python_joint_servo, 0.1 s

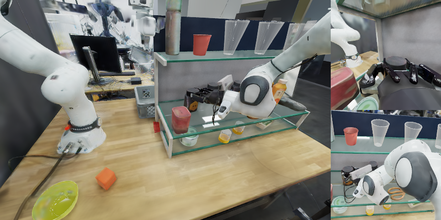R joints -5 40 20 -110 151 128 4, 737 264 249, 81 58 -8, 58 -82 -2, 67. Camera 180 577 537, 80 -25 -55, -28 -96 3
arm.servo_j([-0.086, 0.703, 0.351, -1.913, 2.628, 2.233, 0.070])
arm.gripper.move(0.067)

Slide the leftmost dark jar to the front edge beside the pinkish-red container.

arm.servo_j([-0.174, 0.465, 0.376, -2.286, 2.588, 2.055, 0.058])
arm.gripper.move(0.027)
